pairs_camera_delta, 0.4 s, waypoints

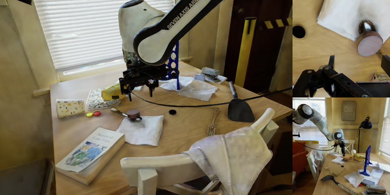R -22 0 744, 5 75 66, -96 22 -17, 80. Camera 451, -7 -88 -48

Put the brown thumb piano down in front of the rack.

position x=-28 y=+22 z=+14 rotation rx=+2.2 ry=+7.9 rz=+6.2
